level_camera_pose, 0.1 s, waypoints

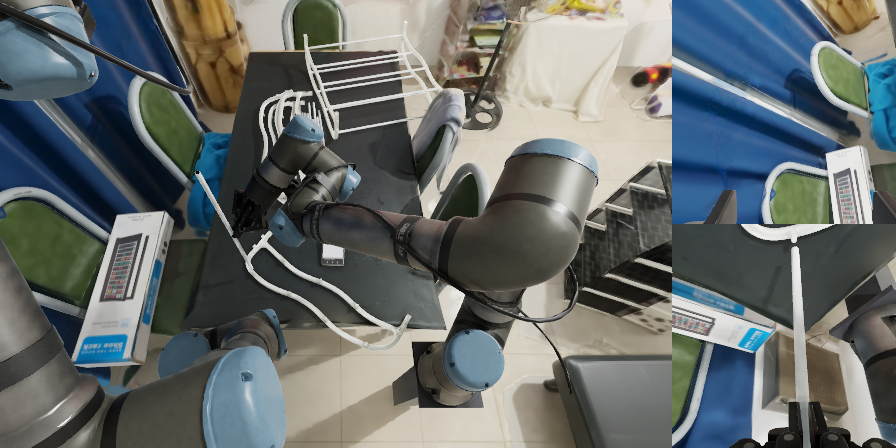R -246 709 405, -58 71 -40, 57 0 -82, 9. L -405 230 465, -53 65 54, 78 62 1, 88. Camera 972, 0 86 52, 100 0 0
R439677351442571460557500418009 L399558366447565554578562501088

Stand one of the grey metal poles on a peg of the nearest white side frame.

R439680352442571460556500417000 L399558366447565555578563502088
